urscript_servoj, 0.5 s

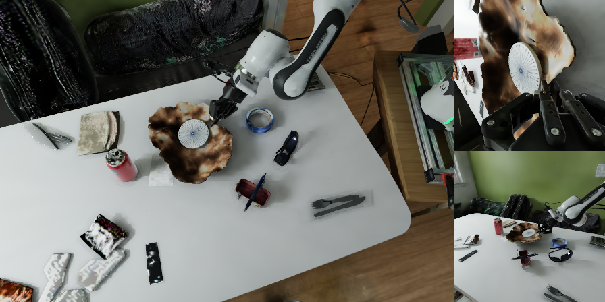R joints -39 70 44 -98 -28 183 -133, 762 90 42, 55 45 -70, -53 -46 -71, 11. Camera 674 623 881, 3 -46 -89, -100 -7 0
servoj([-0.6784, 1.2301, 0.7754, -1.7150, -0.4863, 3.1895, -2.3133])
rq_move(222)

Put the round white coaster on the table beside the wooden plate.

servoj([-0.6793, 1.2292, 0.7780, -1.7131, -0.4795, 3.1878, -2.3200])
rq_move(255)
